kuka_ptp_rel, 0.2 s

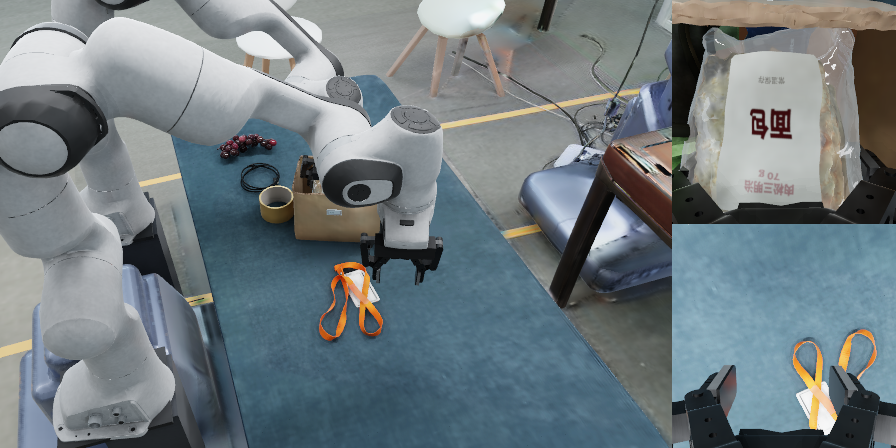R joints -3 -5 -3 -131 -1 126 60, 499 -309 241, 0 0 -100, -93 37 0, 60. L joints -1 16 -20 -127 28 132 22, 496 108 107, -1 28 -96, -95 29 10, 80. Camera 207 -906 1020, 20 68 -70, 96 -29 0

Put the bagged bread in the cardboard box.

R: GRIP(59.9)
L: PTP_REL {A1 -0.13, A2 0.77, A3 0.30, A4 -0.07, A5 0.60, A6 0.71, A7 -0.49}
